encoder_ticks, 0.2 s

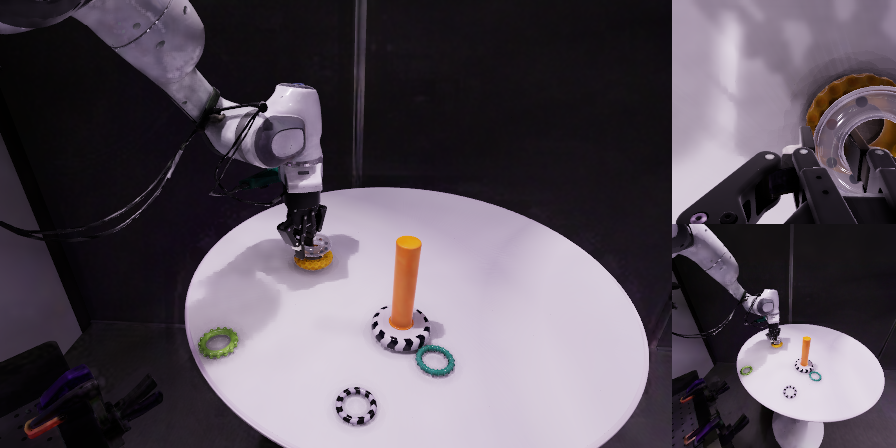R joints 15 40 -6 -99 6 138 87, 654 108 47, -2 -1 -100, 98 18 -2, 24. Camera 186 -479 525, 61 63 -48, 72 -70 0
2223,2501,1976,920,2114,3618,3035,24

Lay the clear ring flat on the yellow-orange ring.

2219,2513,1979,919,2119,3639,3031,8
